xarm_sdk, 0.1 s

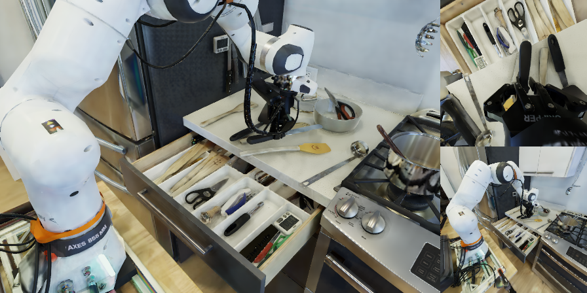R 651 41 62, -15 4 -99, 38 93 -2, 27. Camera -45 -500 627, 52 62 -58, 76 -65 -2
arm.set_servo_cartesian([650.9, 41.4, 62.3, -178.8, -9.0, 157.7])
arm.set_gripper_position(275)

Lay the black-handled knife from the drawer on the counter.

arm.set_servo_cartesian([675.3, 53.9, 39.2, -179.9, -11.2, 156.8])
arm.set_gripper_position(1)
